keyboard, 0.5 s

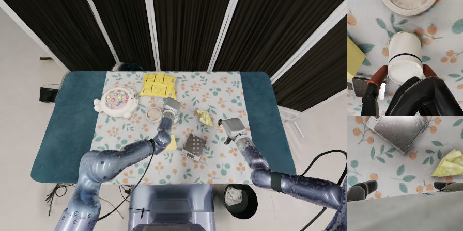R 247 719 207, -26 97 -4, -18 0 98, 85, tips -14 71 140, -22 145 144, -27 74 91, -40 77 73, -56 76 66. L -4 762 324, 25 97 -7, 25 1 97, 54, tips 25 76 137, 45 126 154, 35 73 86, 44 77 67, 58 79 57. Camera 847, 0 92 39, 100 0 0

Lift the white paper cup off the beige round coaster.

R> x2 L> d10 f5 s3 e1 x2
